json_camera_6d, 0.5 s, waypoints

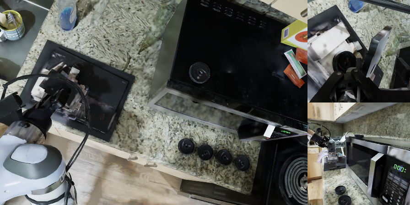R -277 -32 812, 17 -63 76, 83 -33 -45, 57. Camera 1006, 24 -21 -95
{"arm": {"position": [-0.277, -0.032, 0.812], "rotation": [-0.537, -0.705, -0.464, 0.827, -0.331, -0.453], "gripper": 0.057}}

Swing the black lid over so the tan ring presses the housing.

{"arm": {"position": [-0.313, -0.036, 0.844], "rotation": [-0.832, -0.516, -0.202, 0.522, -0.608, -0.598], "gripper": 0.057}}
